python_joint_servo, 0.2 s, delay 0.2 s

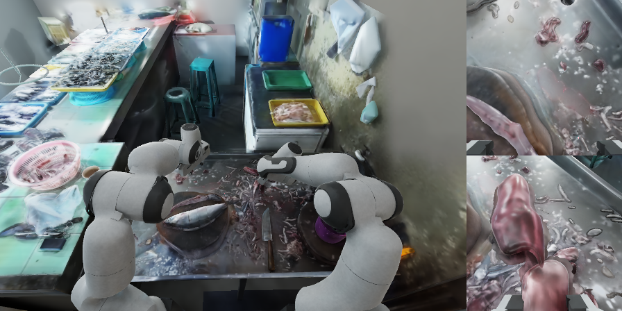R joints -9 25 21 -119 17 156 -13, 620 -171 227, 20 31 -93, 81 -59 -3, 28. L joints -22 24 12 -108 -6 131 -19, 620 207 257, -1 2 -100, 84 -55 -2, 75. Camera -86 -12 1129, 68 2 -73, 4 -100 1
right.servo_j([-0.151, 0.444, 0.372, -2.072, 0.293, 2.727, -0.231])
right.gripper.move(0.028)
left.servo_j([-0.389, 0.425, 0.218, -1.880, -0.100, 2.284, -0.328])
left.gripper.move(0.075)

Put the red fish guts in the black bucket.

right.servo_j([-0.196, 0.402, 0.311, -2.000, 0.204, 2.531, -0.275])
right.gripper.move(0.027)
left.servo_j([-0.312, 0.317, 0.230, -2.010, -0.091, 2.316, -0.111])
left.gripper.move(0.076)
